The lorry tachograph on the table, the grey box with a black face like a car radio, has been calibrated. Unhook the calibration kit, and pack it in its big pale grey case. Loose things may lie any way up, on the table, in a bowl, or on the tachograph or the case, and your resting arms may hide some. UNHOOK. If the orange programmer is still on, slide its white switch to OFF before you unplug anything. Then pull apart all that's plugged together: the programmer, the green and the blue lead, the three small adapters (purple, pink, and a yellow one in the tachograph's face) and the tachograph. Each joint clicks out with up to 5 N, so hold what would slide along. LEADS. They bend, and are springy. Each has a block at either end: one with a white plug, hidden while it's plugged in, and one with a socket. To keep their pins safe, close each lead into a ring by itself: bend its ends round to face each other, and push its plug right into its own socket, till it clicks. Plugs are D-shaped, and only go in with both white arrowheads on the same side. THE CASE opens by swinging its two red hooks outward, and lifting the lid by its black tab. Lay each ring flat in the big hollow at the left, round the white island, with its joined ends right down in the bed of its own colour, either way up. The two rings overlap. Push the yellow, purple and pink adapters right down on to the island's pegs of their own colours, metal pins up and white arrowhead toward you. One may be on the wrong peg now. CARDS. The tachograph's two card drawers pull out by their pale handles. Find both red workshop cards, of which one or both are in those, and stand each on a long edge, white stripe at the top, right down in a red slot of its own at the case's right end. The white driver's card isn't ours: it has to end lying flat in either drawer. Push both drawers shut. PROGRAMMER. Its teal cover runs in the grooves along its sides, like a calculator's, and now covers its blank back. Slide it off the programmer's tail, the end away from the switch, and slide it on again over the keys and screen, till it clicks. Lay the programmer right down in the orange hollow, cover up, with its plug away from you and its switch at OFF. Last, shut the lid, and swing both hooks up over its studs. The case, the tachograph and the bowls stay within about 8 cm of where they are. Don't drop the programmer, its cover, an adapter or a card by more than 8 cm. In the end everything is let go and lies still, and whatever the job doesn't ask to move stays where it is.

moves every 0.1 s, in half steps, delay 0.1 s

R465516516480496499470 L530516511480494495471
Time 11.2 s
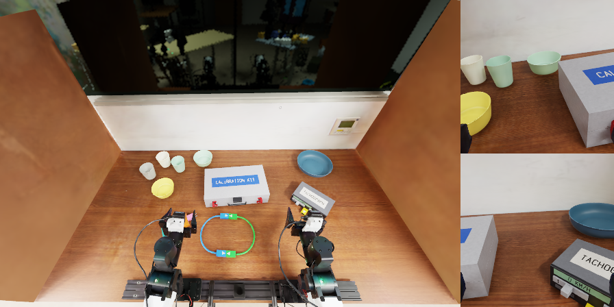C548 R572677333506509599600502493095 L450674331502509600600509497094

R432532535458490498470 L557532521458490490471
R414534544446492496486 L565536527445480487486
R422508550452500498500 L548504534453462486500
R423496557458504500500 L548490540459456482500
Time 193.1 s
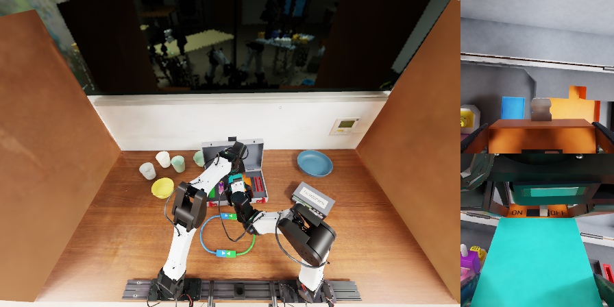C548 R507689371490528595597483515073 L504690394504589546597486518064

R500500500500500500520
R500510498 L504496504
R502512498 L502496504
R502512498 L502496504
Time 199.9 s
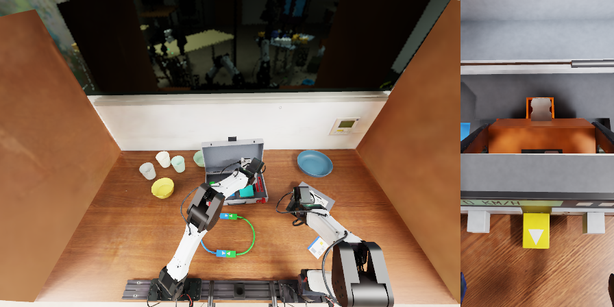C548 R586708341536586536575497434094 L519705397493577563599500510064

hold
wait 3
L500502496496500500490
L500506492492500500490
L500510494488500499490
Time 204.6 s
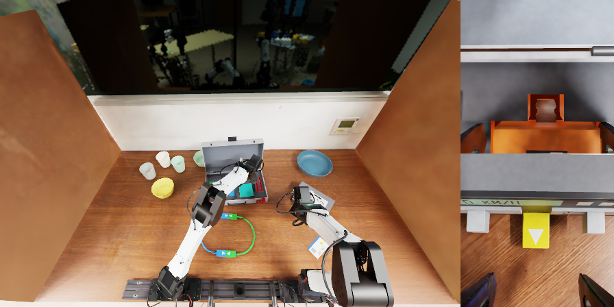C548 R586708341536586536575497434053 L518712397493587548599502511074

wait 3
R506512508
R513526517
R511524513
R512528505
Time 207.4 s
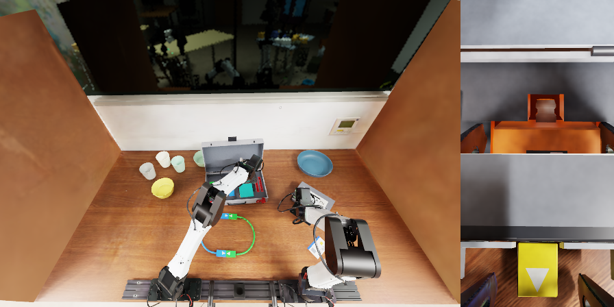C548 R590719346535586536575497434042 L518712397493587548599502511074

R502500500502502500469
R500500500502500500478
R500500500500500500478
R500500500500500500478
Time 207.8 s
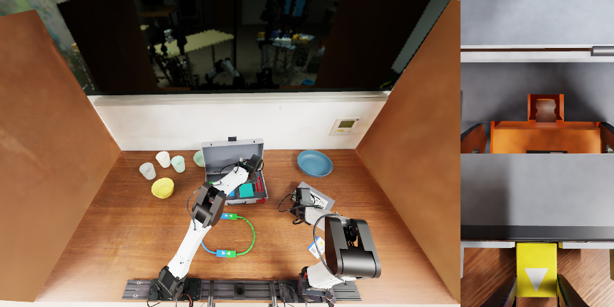C548 R590719346535586536575497434024 L518712397493587548599502511074

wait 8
R494500492
R487502483
R481502475498500502490
R477504467494500502490
R472504461494500502490
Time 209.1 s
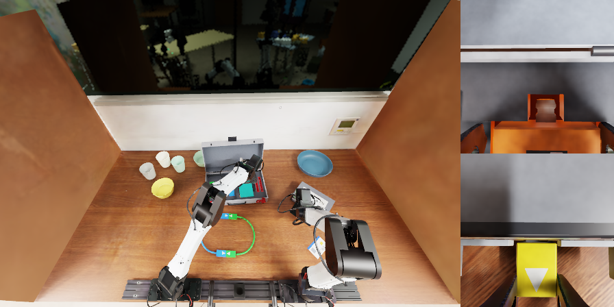C548 R590719345535586537575498434024 L518712397493587548599502511074

R470504459494500502490
R474504463
R475502469
R477502471496502502490
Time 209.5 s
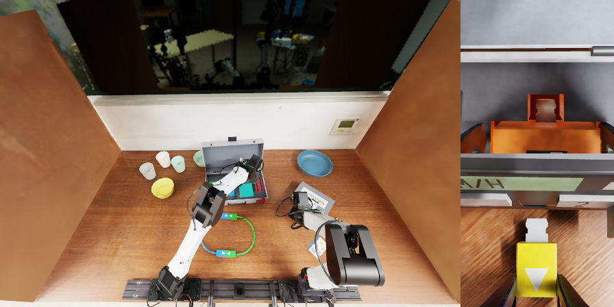C548 R587719341535587536575497434024 L518712397493587548599502511074

R483502475
R485504477
R483504475496500502490
R481504471494500502490
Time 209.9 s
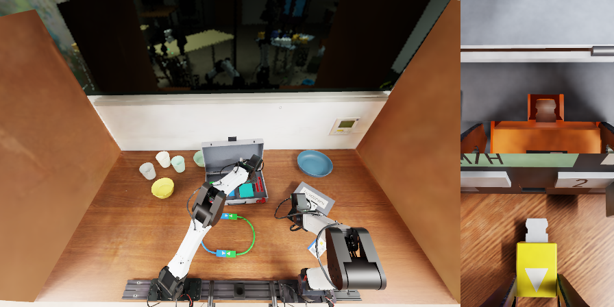C548 R585719339534587535575497434024 L518712397493587548599502511074

R481504471494498502490
R483504477
R487504481
R489504483
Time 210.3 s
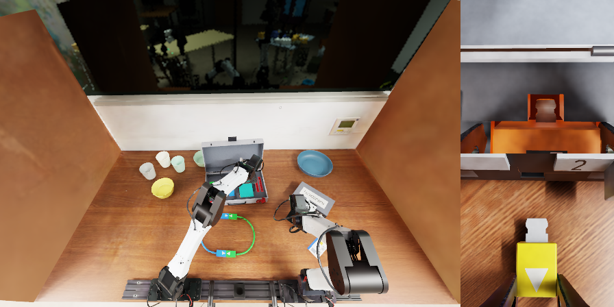C548 R584719338534587535575497434024 L518712397493587548599502511074

R489504483
R489504485
R489504483
R493504488
R494504492
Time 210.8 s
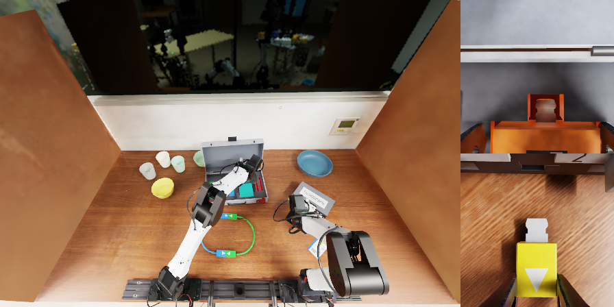C548 R583719337534588534575496434024 L518712397493587548599502511074

R496504494
R498504496
R498504496
R498504496
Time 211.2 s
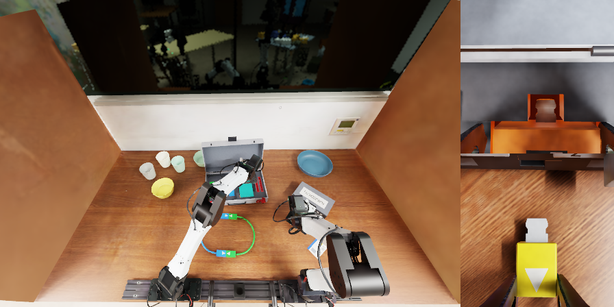C548 R583719336534588534575496434024 L518712397493587548599501511074

R494476498500498500490 L502478498
R492450500502496498490 L502458498
R469432525518480493490 L498438500
R449416564539468488490 L494422506506498502500
R434414579549456480490 L488414501504496498500
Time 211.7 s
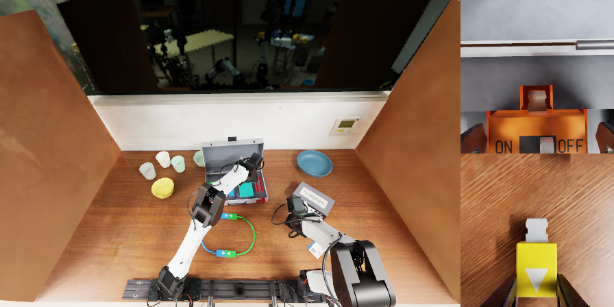C548 R578716332532589533580494440024 L519708396496589545600499510074

R437422573551452474490 L484412497502494496500
R439428563549452470490 L473402487497488484500
R439428561547452468490 L465388480493484470500
R437424561548452466490 L455374474490478459500
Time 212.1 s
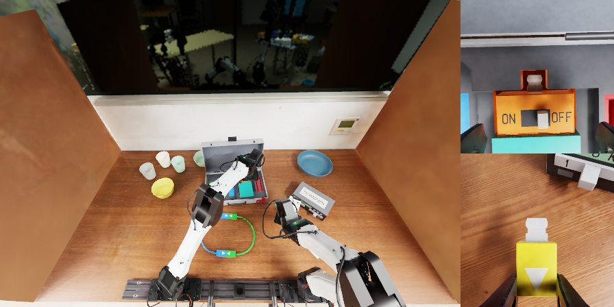C548 R564708342522575562594501465024 L520703392500592539600496509074

R437424559548452466490 L443360469488474455500
R437426557548452464490 L444370461484472455500
R435430555546452464490 L448388452478474455500
R432440551542450462490 L452400448476476457500
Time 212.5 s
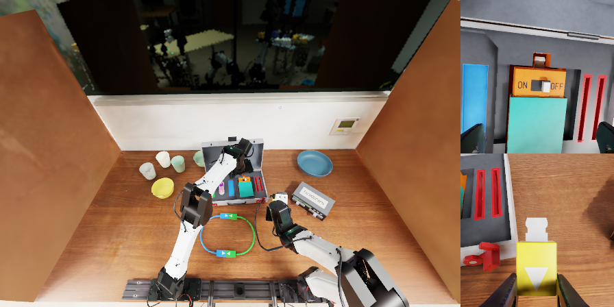C548 R551698351508553585600497493024 L513687389517594531595476521074

R428444551542448462490 L452404446474476455500
R420444550542446464490 L452398446476476455500
R414444548542444464490 L453394444476476455500
R410442548544442464490 L455394442476478455500
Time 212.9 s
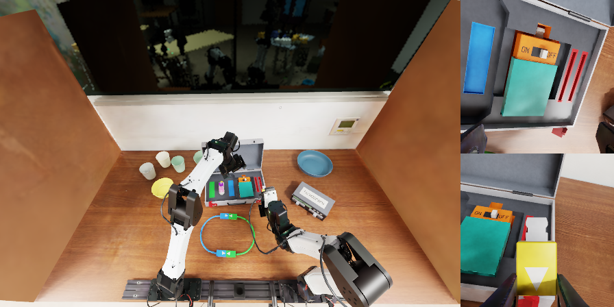C548 R539691359490533594597482517024 L506677383535592519584460536074

R406434552548440466490 L457398442476478455500
R401422560551440470490 L472424449478480461500
R399412561555438472490 L488450455481482467500
R405410562557440475490 L506482466487488479500
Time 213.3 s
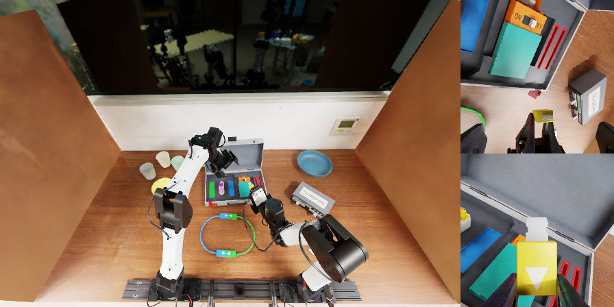C548 R524688364464519591583463541024 L501666377554583512569448550074

R407410558559440475490 L511500476492492490500
R436424541547458482490 L501496482496492498500
R467438527535476490490 L493486482500494500500
R489448520524490497490 L489480483502494502500
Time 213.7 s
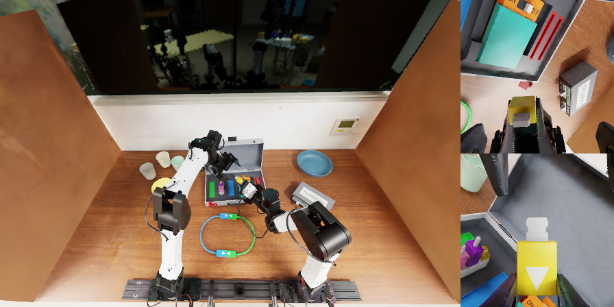C548 R511682369441509580565447554024 L504669376560580510564446555074

R499450524520498501490 L489478483
R505450528520502503490 L489476483504496504500
R507452530518504505490 L487476483504496504500
R507462524514504503490 L489478485504496504500
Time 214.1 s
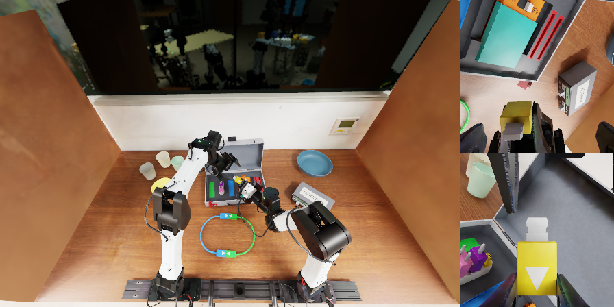C548 R510679370438506578562443554024 L504669376560579510563446556074

R503482512506502502490 L490484492
R502492506 L492496496
R502496504 L496506498
L498508498
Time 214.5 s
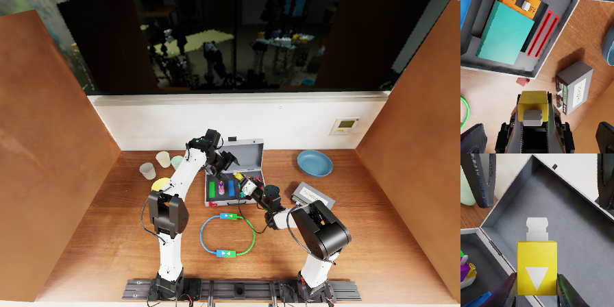C548 R510676372438502579563442551024 L502665374559580512562445556074

L500504500
hold
hold
hold
L508508498504498502475
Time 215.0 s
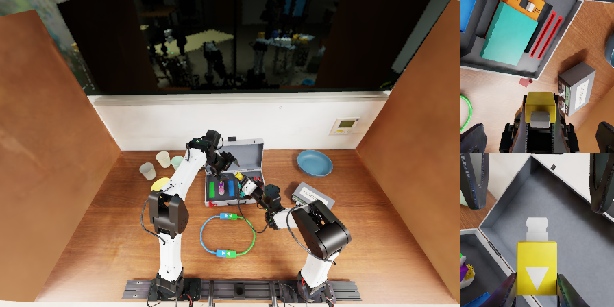C548 R510676372438501579563442551024 L502666374558580512563446556074

L514514497510494504475
L516516497508494504488
L512506499506496504500
L506502506504496502500
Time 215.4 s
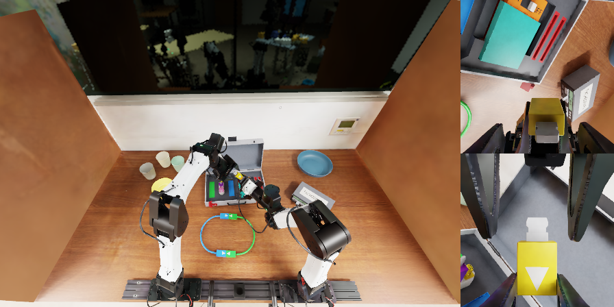C548 R510675372438501579563442551024 L505670373556581514564446555049

L506504508
L508508508
L510512506
L508510506
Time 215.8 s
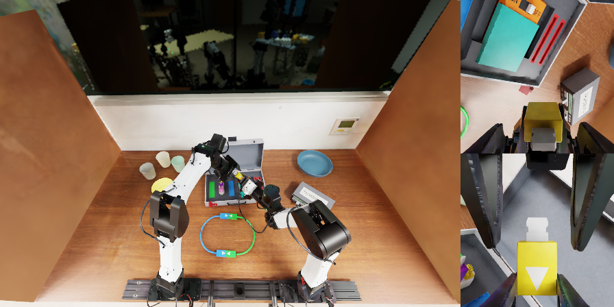C548 R510675372438501579563442551024 L506670374556582516563446555049

L504508504
L502504506
L500504506
L500504506
L502504506
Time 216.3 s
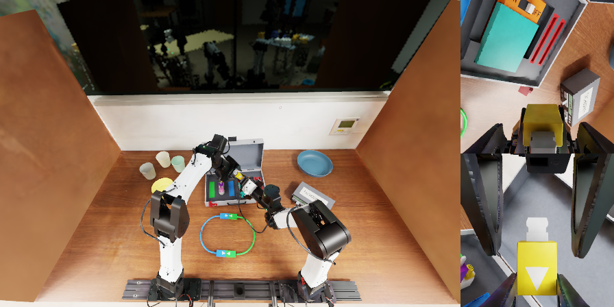C548 R510676372438501579564442551024 L507671374556582516563446555049

L500506504
L500506502
L500506502
hold
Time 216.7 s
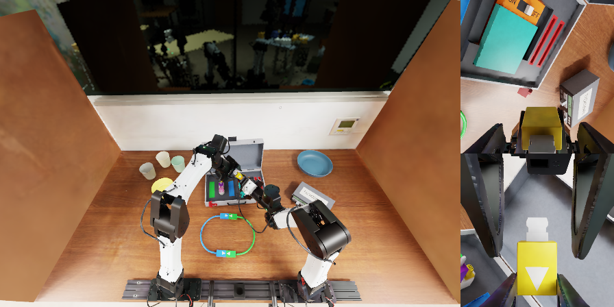C548 R510676372438501579564442551024 L507671374556581517563446555049

hold
L500502502500500500460
L500502502500500500460
L500502502500500500474
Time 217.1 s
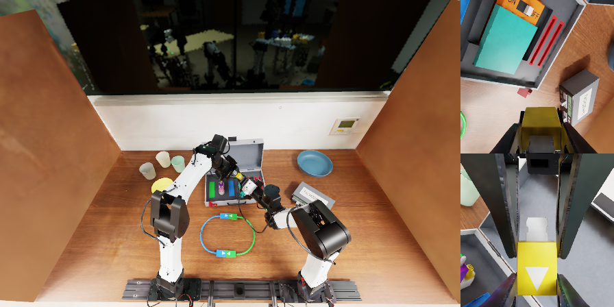C548 R510675372438501579564442551024 L507671374556581517563445555025

L500502502500500500478
L500502502500500500478
L500502502500500500478
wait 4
R498500498500500500524
R500500498500500500524
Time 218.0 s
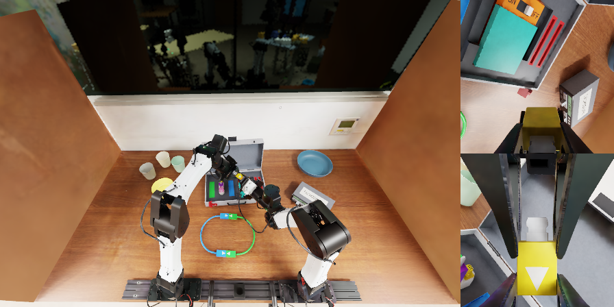C548 R510675372438501579564442551026 L507671374556581517563445555024

R500500500500500500519
R500502500
hold
hold
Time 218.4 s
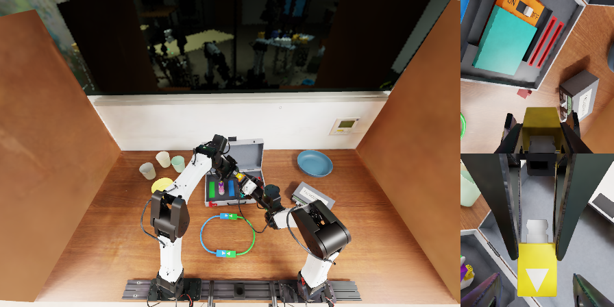C548 R510675372438501579564442551046 L507671374556581517563445555024

R511502482
R524502467
R536506454
R543498446
R554500454490518508500 L490508506504506510490
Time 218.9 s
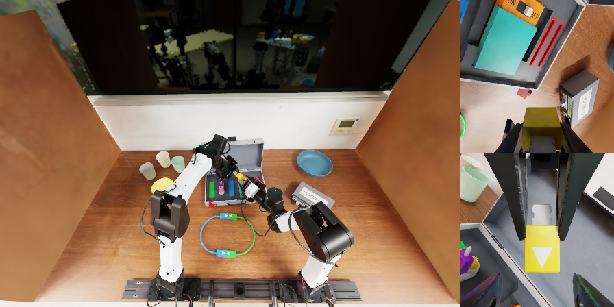C548 R514677369439502579564442551046 L507671374556581517563445555024

R566510463475536515500 L477518513507512520490
R577520473465550522500 L471520523513516529490
R587524478461562526500 L470510533519522531490
R587524478459564528500 L468502535523524531490
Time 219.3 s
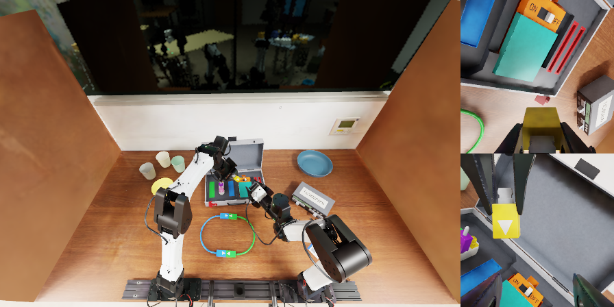C548 R523678364451509587574452547046 L504677374548587512571454553024

R591524476461568528500 L466504539525524531490
R595520478463570528500 L462508536523524533490
R593522476465570528500 L460510536520524535490
R593516476467570531500 L460510536520524535490
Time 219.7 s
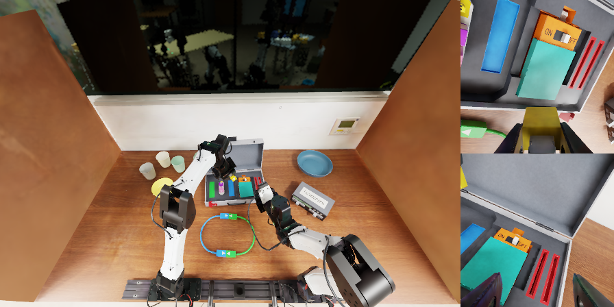C548 R535684360478530593590470531046 L500680378535593513583463542024

R589502480473570531500 L460508536522524535490
R585490486476570533500 L460508536520524535490
R583486488479572531500 L458506534520524535490
R583490488479570531500 L460508534518524535490
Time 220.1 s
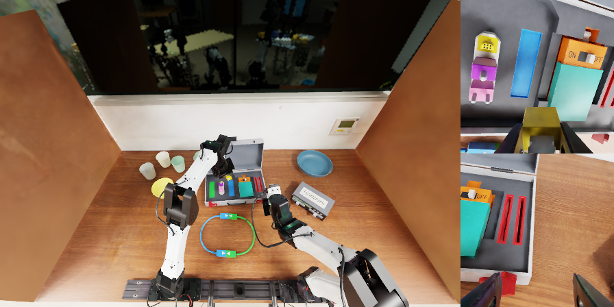C548 R548691355504552585599484505046 L495684382521596516592475531024

R587492488479572531500 L460508534518524537490
R585494488479572529500 L460512536518524537490
R581502488477570527500 L458514536518524537490
R579510486475568527500 L466516533517520531490
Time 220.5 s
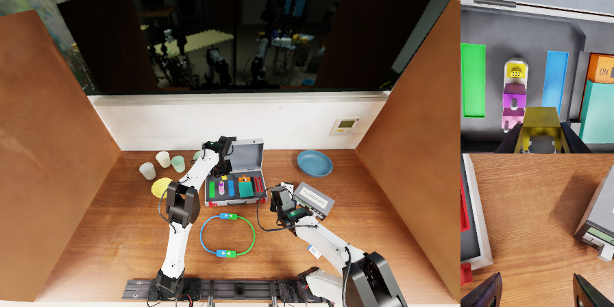C548 R561693352524569568596493472046 L490688386507598521598489519024

R577514483475566525500 L471524523511516527490
R566524491477558523500 L478536509505510518490
R560534497479550521500 L484542503501508514490
R546546506487532515500 L488540497500506510490
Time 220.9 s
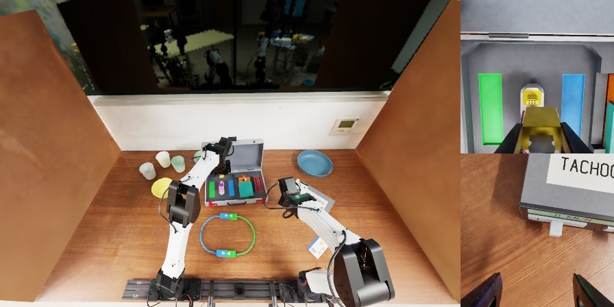C548 R574696350536583544582495442046 L487691390499596527599498512024

R531550513494518510500 L490534500500504506490
R516534511498506504500 L492524498500502506490
R508520498 L492510498
R504508492 L494504500
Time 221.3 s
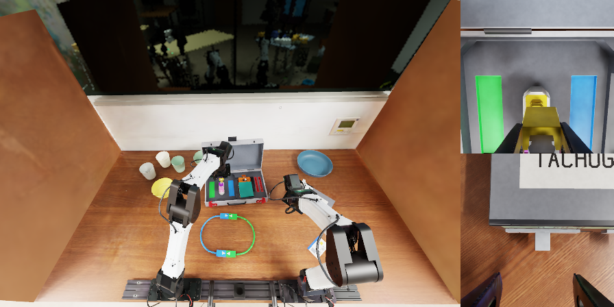C548 R579703352535586537575498434046 L487696390498596526599499511024

R504506490 L494502500
R506506490 L494502500
R506506490 L494502500
R506506492 L496500500
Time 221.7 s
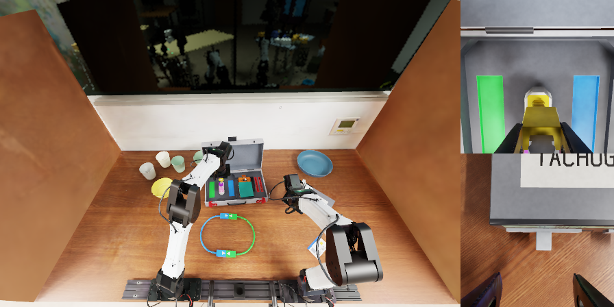C548 R579703352534586537575498434046 L486697389497596526599500511024

R504506492
R504506492
R504506492
R504502496
